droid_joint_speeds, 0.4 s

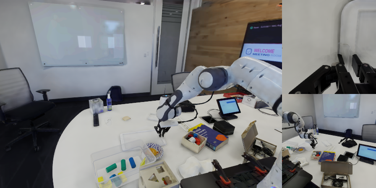R joints 12 68 1 -81 -2 151 15, 662 152 19, 0 0 -100, 5 100 0, 21. Camera -165 592 720, 89 -28 -36, -28 -96 3

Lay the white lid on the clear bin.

[-0.09, 0.06, 0.07, 0.19, 0.03, -0.12, -0.09, 1.00]
